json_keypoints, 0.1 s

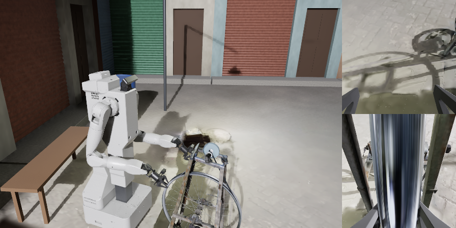R 517 -144 611, 87 -1 -49, 0 -100 2, 42. L 593 292 649, 78 10 -61, -1 -98 -19, 89. Base. Camera 1213 -1714 1840, -37 86 -34, 92 39 0
{"right": {"points": [412.0, -142.9, 669.7, 516.4, -113.1, 609.9, 516.6, -174.7, 611.4]}, "left": {"points": [498.8, 279.7, 722.3, 591.8, 238.6, 638.4, 593.4, 346.0, 658.7]}, "base": [0.0, 0.0, 0.000]}

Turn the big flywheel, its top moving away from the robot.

{"right": {"points": [440.4, -141.9, 713.9, 539.6, -98.3, 645.5, 540.1, -188.1, 647.9]}, "left": {"points": [498.8, 279.7, 722.4, 591.8, 238.6, 638.5, 593.4, 345.9, 658.8]}}
